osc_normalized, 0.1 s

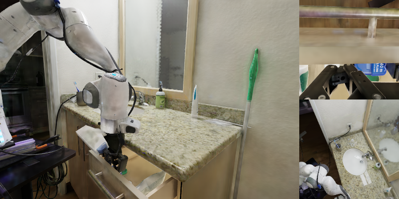R 124 -533 -105, 4 10 -99, 38 92 10, 55. Camera -271 -842 240, 91 39 -16, 40 -92 2

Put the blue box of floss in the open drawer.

[0.003, -0.001, -0.015, 0.000, 0.000, 0.000, -0.52]
